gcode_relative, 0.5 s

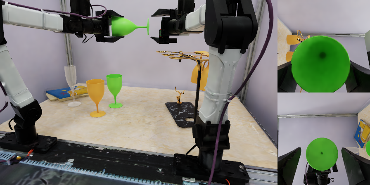R 433 -78 405, 80 59 -2, -2 0 -100, 86. L 390 77 404, 91 -42 -1, 1 0 100, 80. Camera -473 -203 403, 92 20 -33, 22 -98 0

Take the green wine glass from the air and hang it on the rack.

T1 G91 G1 X-8.5 Y18.6 Z0.1 A0.0 B0.0 C2.3 S86.8
T2 G91 G1 X-0.8 Y0.3 Z0.0 A0.2 B0.0 C-0.2 S69.1
